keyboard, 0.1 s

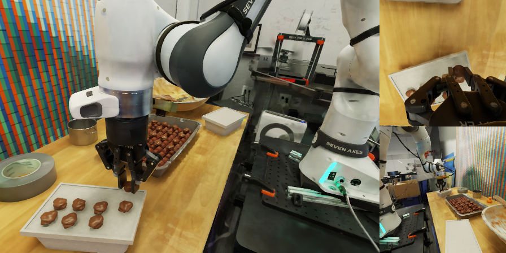R -96 315 343, 0 100 0, 95 0 -32, 24. Camera 417, 5 44 90, 99 -11 0

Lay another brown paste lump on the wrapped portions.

> a2 r3 w9 x1
